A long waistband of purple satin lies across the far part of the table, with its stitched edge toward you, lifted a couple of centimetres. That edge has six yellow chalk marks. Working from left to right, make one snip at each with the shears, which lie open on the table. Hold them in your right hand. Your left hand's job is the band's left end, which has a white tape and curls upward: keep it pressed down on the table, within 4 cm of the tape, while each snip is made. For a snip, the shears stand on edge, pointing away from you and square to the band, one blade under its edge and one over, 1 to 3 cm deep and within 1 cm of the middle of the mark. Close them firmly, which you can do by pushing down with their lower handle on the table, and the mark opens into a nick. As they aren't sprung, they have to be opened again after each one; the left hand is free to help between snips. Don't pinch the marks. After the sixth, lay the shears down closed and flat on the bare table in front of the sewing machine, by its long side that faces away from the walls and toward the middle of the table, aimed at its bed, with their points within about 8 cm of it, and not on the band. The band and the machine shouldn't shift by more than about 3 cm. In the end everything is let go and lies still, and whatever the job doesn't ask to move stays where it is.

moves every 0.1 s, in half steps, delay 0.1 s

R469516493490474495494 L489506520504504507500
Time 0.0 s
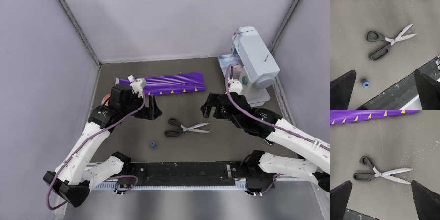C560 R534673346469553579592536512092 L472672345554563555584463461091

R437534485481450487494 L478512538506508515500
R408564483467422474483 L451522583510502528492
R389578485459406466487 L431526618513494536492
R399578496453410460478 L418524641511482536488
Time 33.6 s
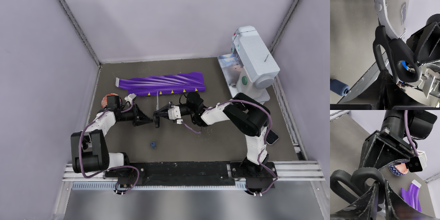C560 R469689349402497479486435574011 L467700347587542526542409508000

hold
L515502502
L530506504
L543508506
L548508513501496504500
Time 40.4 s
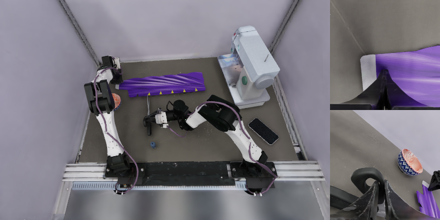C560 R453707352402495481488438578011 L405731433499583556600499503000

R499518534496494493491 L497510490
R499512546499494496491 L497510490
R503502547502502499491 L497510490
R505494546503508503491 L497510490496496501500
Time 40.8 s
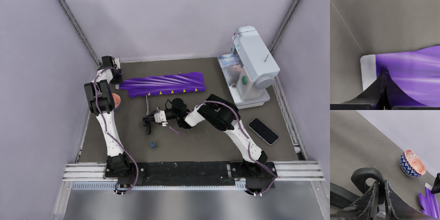C560 R452708353403496477484439577011 L405731433499583556600499503000

R507492531519508507491 L495510491
R504492522534506511491 L495510491496496501500
R506506515529504508491 L495510491496496501500
R509518510518504503491 L497510490
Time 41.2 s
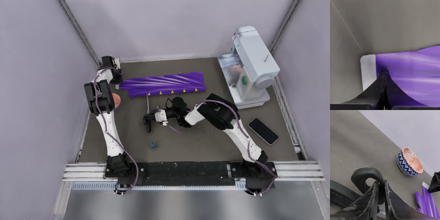C560 R452709355403497477485435575011 L405731433499582557600499503000

R527596494489502476491 L497510490
R547674476463502452491 L497510490
R571726456445502433491 L497510490496496501500
R592778436427502413491 L497510490496496501500
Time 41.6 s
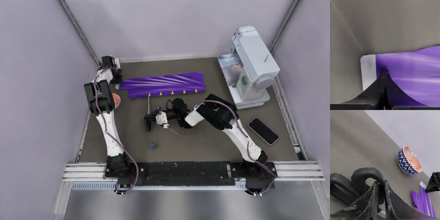C560 R453712355403498477485432571011 L405731433499582557600499503000

R592776436427500413491 L497510490496496501500
R592774436427500413491 L495510491496496501500
R562702461450502437491 L497512490494496502500
R535634484472502460491 L497510490494496502500
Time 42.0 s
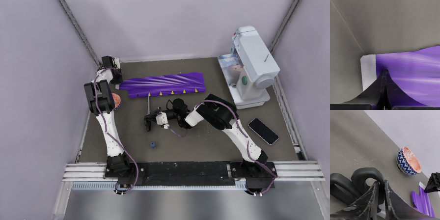C560 R453712355403497477485431571011 L405731433499582557600499503000

R520570498491502484491 L497510490494496502500
R506510515509504504491 L495510491496496501500
R508512514509504502491 L495510491494496502500
R508516514506504500491 L495510491494496502500
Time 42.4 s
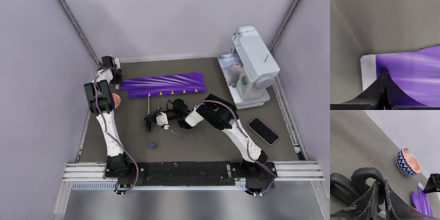C560 R453712355403497477486429569011 L405731434499582557600499503000

R508516514504504499491 L497510490494496502500
R508518514504504499491 L495510491494496502500
R508518514504504499491 L495510491494496502500
R508516514504504499491 L495510491494496502500
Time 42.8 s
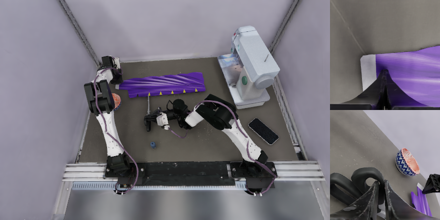C560 R453712355403497477486429569011 L405731434499582557600499503000

R506516513 L495510491494496502500
R505516509 L495510491494496502500
R504516507 L495510491494496502500
R504516507498504494491 L495510491494496502500
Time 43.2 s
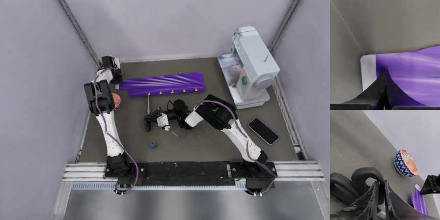C560 R453712355403496477487427567011 L405731434499582557600499503000

R504516507496504495491 L495510491494496502500
R504516507496504495491 L495510491494496502500
R504516507494504495491 L495510491494496502500
R504514507494504495491 L495510491494496502500
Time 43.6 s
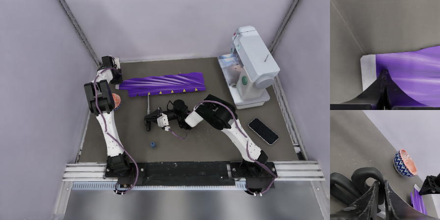C560 R453712355403496476487426566011 L405731434499582557600499503000

R501502510494502495491 L495510491494496502500
R500490513493500496491 L495510491494496502500
R496478516491498498491 L495510491494496502500
R494466516491498498491 L495510491494496502500
R494468516491498498491 L495510491494496502500
R496468516492500500491 L495510491496496501500
R498468515494502500491 L495510491
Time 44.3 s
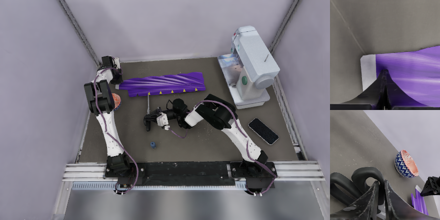C560 R452712355403497475485427566011 L405731434499582557600499504000

R498468515494502502491 L497510490
R498468515494502502491 L497510490
R498468515494502502491 L500510492
R498468513 L498510492
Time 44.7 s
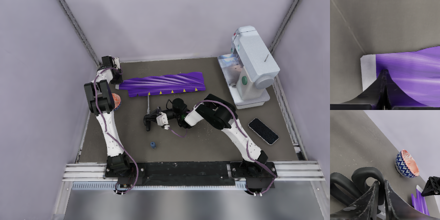C560 R452712355403497475485428567011 L405731434499582557600498505000

R499470511 L500510492
R500470508 L497510490
R499472504504502507491 L500510492
R496472501506500507491 L500510492
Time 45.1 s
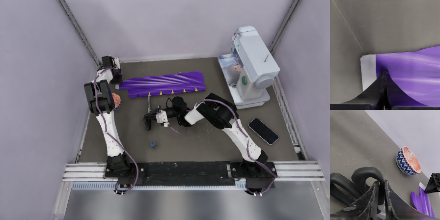C560 R453712357403498476483431571011 L405731434499582557600498505000

R495474497507500508491 L500510492
R495474497509500508491 L498510492
R494474495509498508491 L497510490
R494474495509498508491 L500510492
